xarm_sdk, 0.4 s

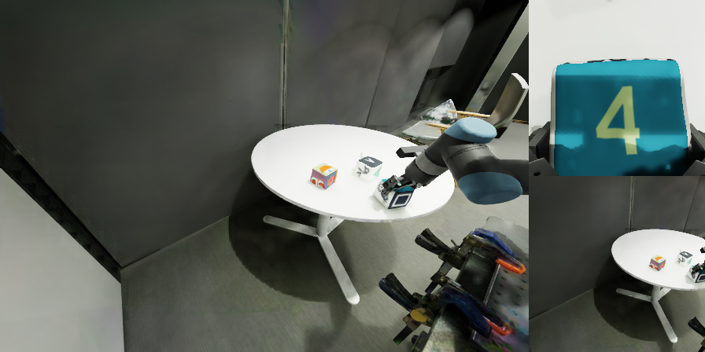R 419 -189 56, 32 -19 -93, -51 -86 0, 84. Camera 289 487 489, 68 -47 -56, -59 -80 -4
arm.set_servo_cartesian([419.2, -188.9, 56.4, -180.0, -21.5, -30.8])
arm.set_gripper_position(843)

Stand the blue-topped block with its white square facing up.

arm.set_servo_cartesian([421.1, -189.3, 59.0, -180.1, -21.8, -30.8])
arm.set_gripper_position(550)
